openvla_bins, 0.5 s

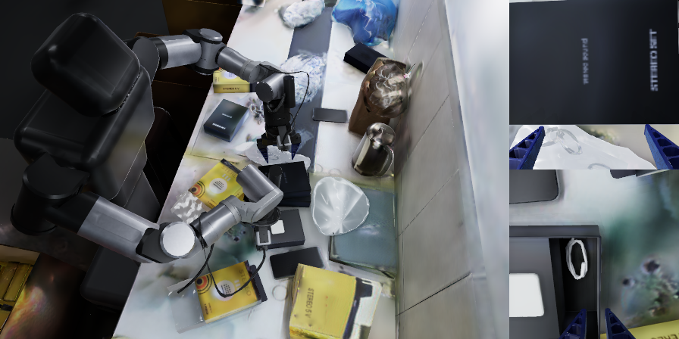R 6 188 1167, -1 55 84, -99 11 -9, 17. L 91 -37 1263, 10 84 53, -99 14 -4, 88. Camera 1159, 0 -55 -84

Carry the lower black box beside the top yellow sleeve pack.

129 128 129 128 128 128 45 130 122 135 129 129 129 221
